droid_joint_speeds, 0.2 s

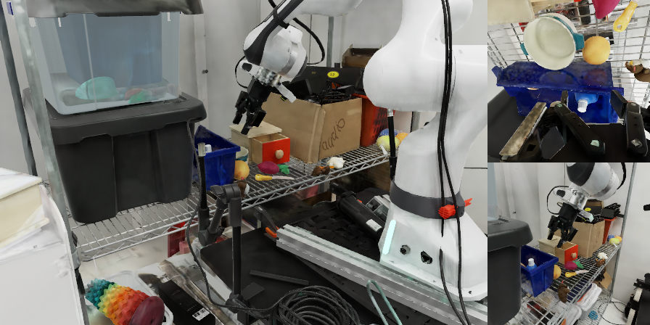R joints -38 37 34 -110 9 155 -104, 690 -15 180, 28 35 -89, -96 13 -25, 65. Camera -428 650 569, 80 -48 -37, -52 -85 -1

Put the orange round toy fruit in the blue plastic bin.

[-0.13, 0.14, 0.01, -0.05, -0.23, 0.07, -0.59, 0.27]
